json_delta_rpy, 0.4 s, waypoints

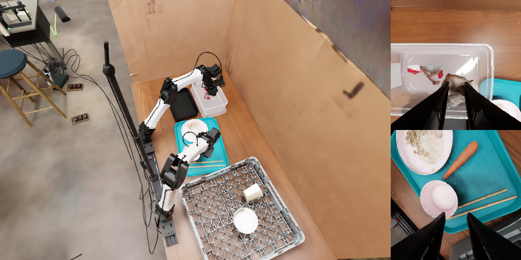R 304 17 121, -1 28 -96, 75 -63 -19, 36. L 520 398 152, 35 2 -94, 0 -100 -2, 28. Camera 91 -505 1277, 16 50 -85, 95 -31 0

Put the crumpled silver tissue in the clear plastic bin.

{"right": {"position": {"x": -3.3, "y": 1.2, "z": -13.1}, "rotation": {"roll": -1.6, "pitch": 1.3, "yaw": 0.0}}, "left": {"position": {"x": 2.0, "y": 0.1, "z": 3.7}, "rotation": {"roll": 0.0, "pitch": -0.7, "yaw": -0.3}, "grip": 0.00}}
